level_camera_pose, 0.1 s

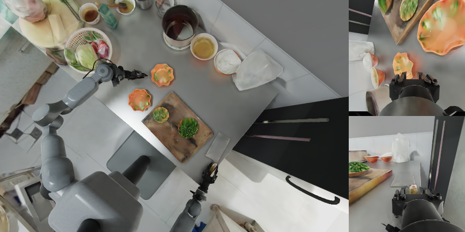R 277 1219 -282, 49 27 83, 86 0 -51, 50. L -199 1146 325, 67 73 12, -72 68 -11, 39. Camera 1230, 0 100 5, 100 0 0
R569805180549527583586500449050 L450787331567573512428568489039

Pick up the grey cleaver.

L450787332566574512426567492038
